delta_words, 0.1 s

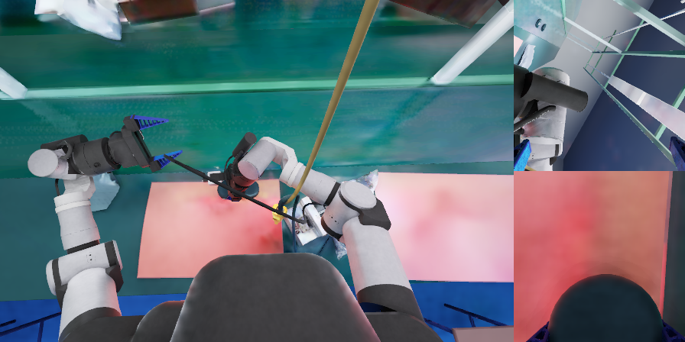R -112 814 249, -49 87 -8, -15 0 99, 69. L -226 526 307, 94 1 34, -17 -85 50, 93. Camera 855, 0 93 37, 100 0 0

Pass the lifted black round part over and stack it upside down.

R down 1 tipaway 0 open 24 L open 1
